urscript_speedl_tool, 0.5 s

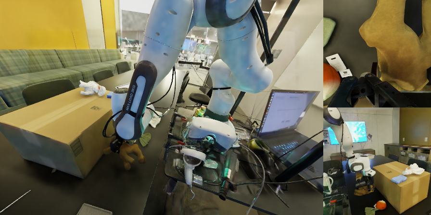R -138 518 376, -3 100 -1, -42 -2 -91, 71. Camera 625, 8 52 85, 99 -15 0

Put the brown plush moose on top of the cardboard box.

speedl(in_tool([0.000, -0.003, 0.003, 0.00, 0.00, 0.00]), a=5)
rq_move(163)
